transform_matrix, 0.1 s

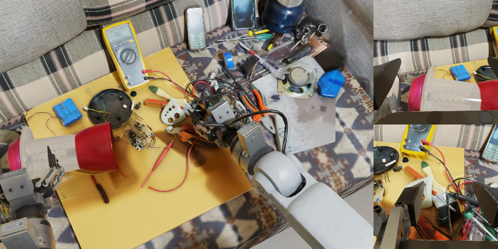R 532 -188 93, 90 13 -42, 16 -99 2, 58. L 534 215 238, 94 -13 -30, -15 -99 -2, 98. Camera 123 51 1076, 35 -18 -92, -45 -89 0
right matrix: 0.416 0.159 0.895 0.532 0.086 -0.987 0.135 -0.188 0.905 0.021 -0.424 0.093; gripper: 0.058
left matrix: 0.296 -0.147 0.944 0.534 -0.066 -0.989 -0.134 0.215 0.953 -0.023 -0.303 0.238; gripper: 0.098

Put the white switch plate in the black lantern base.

right matrix: 0.588 0.202 0.783 0.527 0.167 -0.978 0.126 -0.152 0.791 0.057 -0.609 0.073; gripper: 0.018
